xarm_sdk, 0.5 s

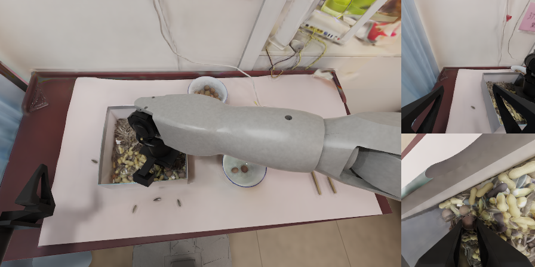R 428 40 40, -28 -13 -95, 41 88 -24, 25. L 378 295 244, 99 1 -14, 1 -100 0, 89. Camera 298 3 603, 38 -11 -92, -6 -99 10
right.set_servo_cartesian([428.1, 40.1, 39.8, -165.5, -11.3, 152.3])
right.set_gripper_position(234)
left.set_servo_cartesian([377.7, 294.9, 244.3, 179.8, -81.9, 0.5])
left.set_gripper_position(840)

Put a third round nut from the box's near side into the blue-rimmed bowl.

right.set_servo_cartesian([428.8, 41.0, 51.5, -165.5, -11.3, 152.3])
right.set_gripper_position(179)
left.set_servo_cartesian([377.7, 295.1, 244.0, 179.9, -81.9, 0.5])
